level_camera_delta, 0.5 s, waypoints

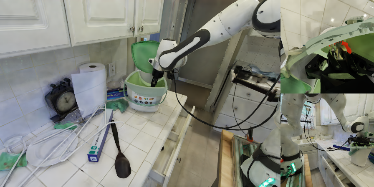R 109 448 824, -16 98 9, -22 5 -97, 41. Camera 586, 3 50 86, 100 -7 0

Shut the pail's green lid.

R504363439496500505499
